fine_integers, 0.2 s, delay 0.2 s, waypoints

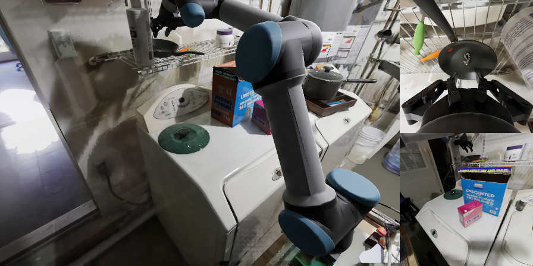R 878 58 414, 69 0 -73, 0 100 0, 50. Camera -19 522 557, 64 -50 -58, -61 -79 1
87797,5841,41359,60,23830,36,4970

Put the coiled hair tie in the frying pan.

79453,4914,47064,22,23736,-13,4984
